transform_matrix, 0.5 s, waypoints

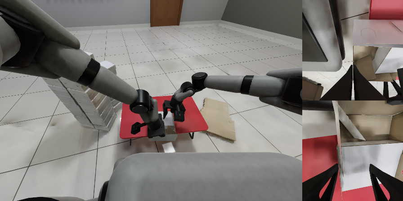R 404 -46 59, -21 21 -95, 4 98 21, 59. L 301 10 75, -1 -35 -94, 100 0 -1, 1. Base. Camera 63 60 542, 70 -1 -71, -1 -100 0
right matrix: -0.976 0.036 -0.213 0.404 -0.010 0.977 0.214 -0.046 0.215 0.211 -0.953 0.059; gripper: 0.059
left matrix: -0.006 1.000 -0.013 0.301 0.937 0.001 -0.350 0.010 -0.350 -0.014 -0.937 0.075; gripper: 0.001
base: 0.000 0.000 0.000

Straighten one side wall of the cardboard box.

right matrix: -0.977 0.034 -0.211 0.405 -0.012 0.976 0.217 -0.041 0.213 0.215 -0.953 0.059; gripper: 0.060
left matrix: -0.003 1.000 -0.016 0.299 0.936 -0.003 -0.352 0.010 -0.352 -0.016 -0.936 0.075; gripper: 0.000
base: 0.000 0.000 0.001
